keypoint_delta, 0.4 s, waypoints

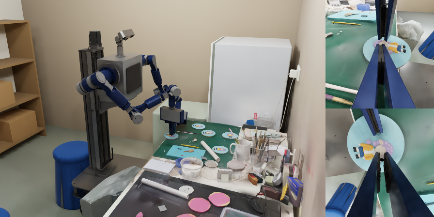R 58 813 1753, 0 100 -1, 86 0 -52, 5. L 75 822 1804, -15 41 -90, -99 0 17, 0. Camera 845, 0 34 94, 100 0 0

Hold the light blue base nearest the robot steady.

R501499508504500499495500502 L500500500
